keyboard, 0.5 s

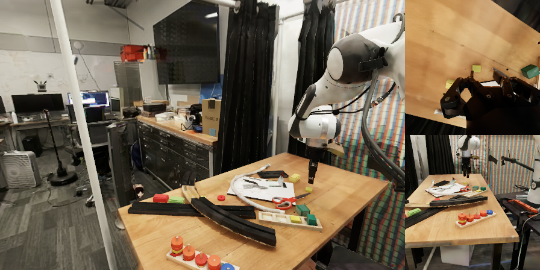R 499 442 841, 1 100 -1, -52 0 -86, 55. Camera 512, -1 25 97, 100 2 0

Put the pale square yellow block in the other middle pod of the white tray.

> f14 w4 x1
